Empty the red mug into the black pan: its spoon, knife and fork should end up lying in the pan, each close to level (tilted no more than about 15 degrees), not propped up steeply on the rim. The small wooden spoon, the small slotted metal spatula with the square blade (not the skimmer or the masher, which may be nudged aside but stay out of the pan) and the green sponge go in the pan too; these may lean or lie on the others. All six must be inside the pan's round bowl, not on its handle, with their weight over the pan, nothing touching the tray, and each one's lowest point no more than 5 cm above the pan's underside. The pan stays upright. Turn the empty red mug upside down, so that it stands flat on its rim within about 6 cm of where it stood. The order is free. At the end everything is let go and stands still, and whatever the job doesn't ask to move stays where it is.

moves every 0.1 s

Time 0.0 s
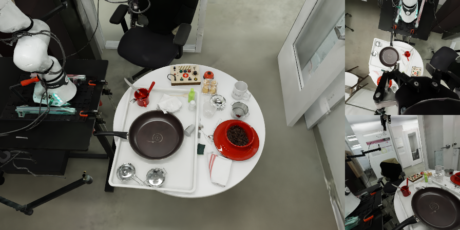C559 R457669467478597492480503598089e355601452

R498516501500503501461
R496533503501505502461
R493557505502510504464
R491575508503514506474
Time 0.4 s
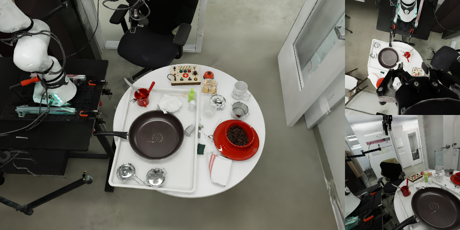C559 R456679468475597493484503599062e356601452

R489586509503516507483
R488590508503517507493
R488590508503517507500
R488588508503518507500
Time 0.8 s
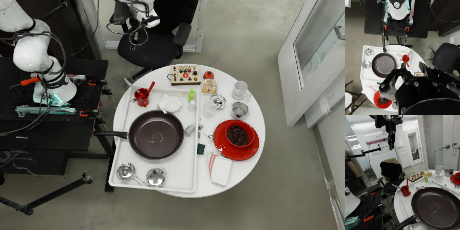C559 R453706470468595499498500600050e363602452

R489587508503518507500
R489587508503518507500
R490587508503518507500
R490588508503518507500
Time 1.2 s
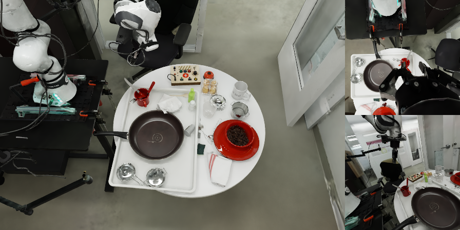C559 R450733473463592507513498599050e376605452

R491588508503518508500
R491588508503518508500
R493582507503517508500
R494577506502516507500
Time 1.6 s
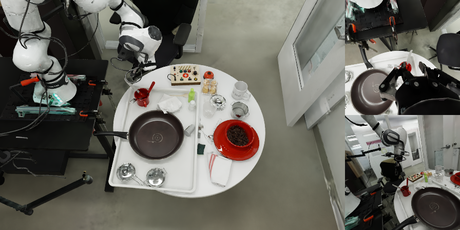C559 R446759475458589516528496596050e393612452

R496564505502514506500
R499553505501512505500
R502537505501510504500
R505526504501508503500
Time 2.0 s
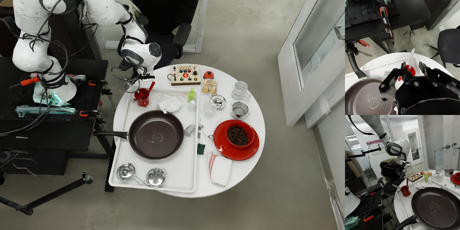C559 R443775476455587521537497593050e404619452

R506514503501506502500
R507506503501505501500
R507502502500504500500
R506500502500503500500
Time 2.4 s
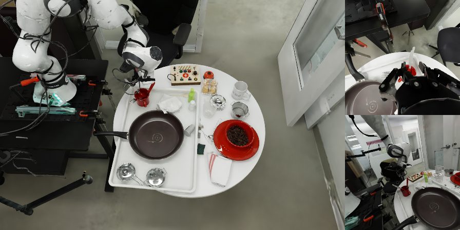C559 R443778476455587522539496592050e407622452

R505500502
R504500502
R503500502
R502500501
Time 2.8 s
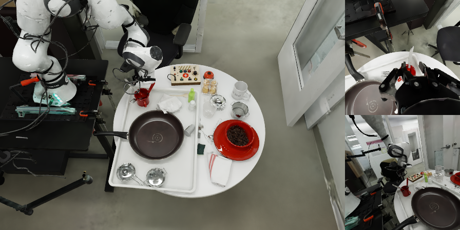C559 R444777476456587523541496591050e407622452

hold
hold
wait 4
R494510504
R488521507500501501500
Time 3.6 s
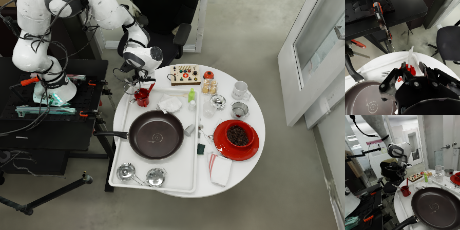C559 R444778477456586524542497591050e408623452

R484532510
R482539513
R481539513
R482536512
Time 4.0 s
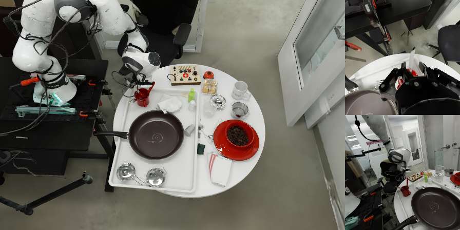C559 R439788480454585524544498590050e414628452

R486527509
R490520507
R494511504501498497500
R497505503501498497500
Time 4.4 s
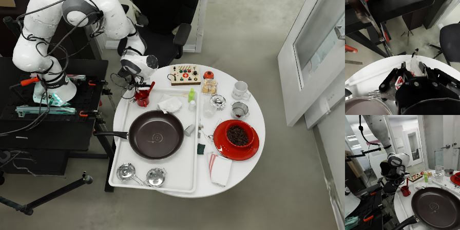C559 R436794481454585524545499590050e417632453

R499501502501498497460
R499500501501498497460
R499500501501497497460
R499501501501497497463
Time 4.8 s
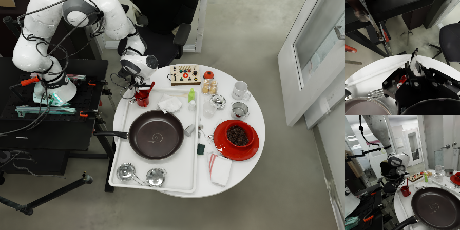C559 R437795482455586525544498590024e417632453

R498500501501498498472
R497499500500499499481
R498499500500499499484
R498499500500499499484
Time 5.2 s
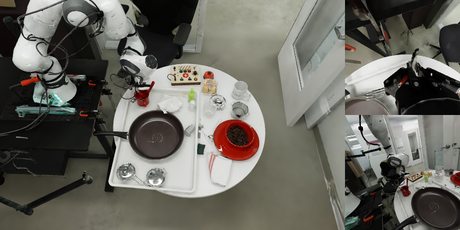C559 R436795482455586525543497590017e417632453

R496485501500499499484
R493471502
R486452506497500494490
R479436508494500489490
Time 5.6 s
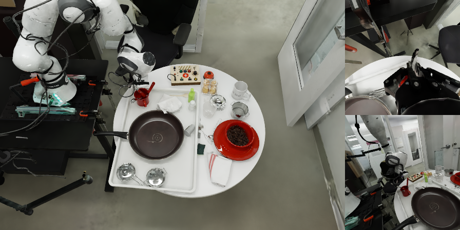C559 R435790483458587524542495591017e411627454

R480427495491499481490
R482423480488497475490
R497440454489494476490
R511459433490492478490
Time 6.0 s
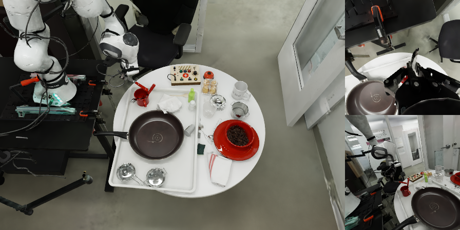C559 R433772478478597515535494593017e392611456

R523484419493488483490
R531504413496485487490
R535517413497484490490
R537523414497483491490
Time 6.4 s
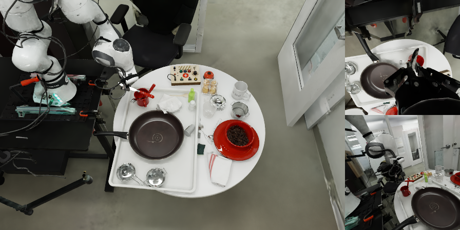C559 R441770454493599508522493597017e387609449

R540527417498482492490
R543529419498481492490
R545531419498481492490
R545532419499481492490
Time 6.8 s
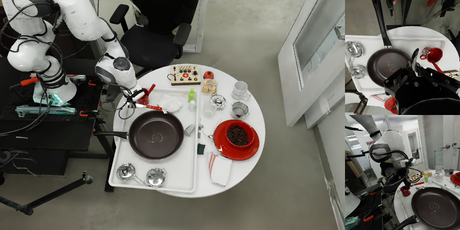C559 R451776430502600505503495600017e396615439

R545536422499480492490
R545540425499480491490
R540556439500480490490
R534571453500480490490
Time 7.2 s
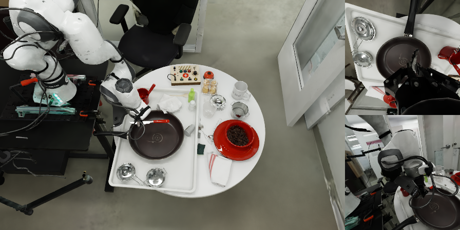C559 R460786408510599504483498599017e404625422

R526578472500482491490
R521580484501484491490
R519571493501488493490
R517560496501491494490
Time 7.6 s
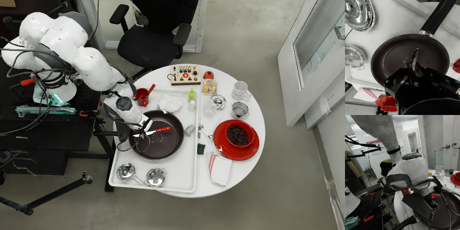C559 R463806403516599505469500595017e411643408

R516545496501494496490
R515533496501496497490
R514520495501498498490
R512511495
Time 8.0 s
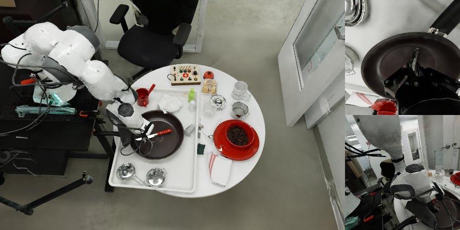C559 R464814403518598506466500594017e414653405

R510506495
R509505496
R507505496
R507505497
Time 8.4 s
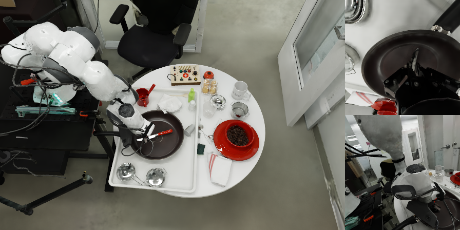C559 R466815403518598506466501594017e414653404

R505505497
R503504499
R502503500
hold
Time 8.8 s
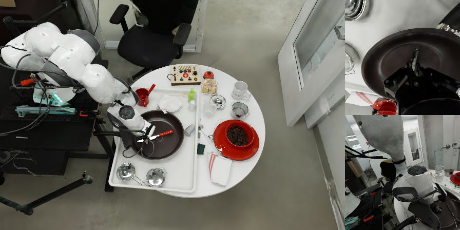C559 R467816402519598507465501594017e414655403

hold
R500499502
R499498501
R499498501
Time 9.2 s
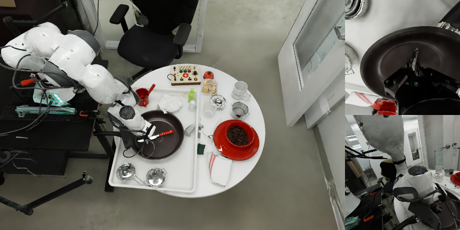C559 R467816402519598507465500594017e414655403

R499498500
R499498500
R499498500
R499498499
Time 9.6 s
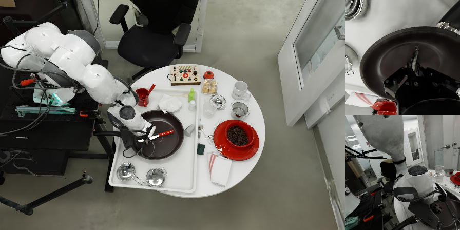C559 R467816402519598507465500594017e414655403

R499498499499500500517
R499497499499500500517
R499497499499500500517
R499497500499500500509
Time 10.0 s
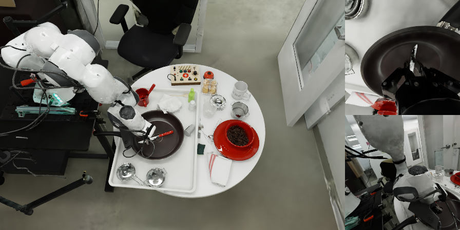C559 R467816402519598507466500594033e414654403

R497482502498495503500
R496467504496491507500
R492443513494485513500
R489424521491480517500
